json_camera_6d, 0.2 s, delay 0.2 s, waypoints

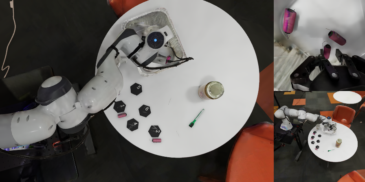R 96 -272 1211, 6 -20 98, -97 -23 1, 41. Camera 1207, 0 -9 -100
{"arm": {"position": [0.096, -0.272, 1.211], "rotation": [-0.218, 0.953, 0.209, -0.974, -0.226, 0.013], "gripper": 0.041}}

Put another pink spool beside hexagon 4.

{"arm": {"position": [0.103, -0.276, 1.218], "rotation": [-0.226, 0.950, 0.217, -0.971, -0.237, 0.024], "gripper": 0.040}}
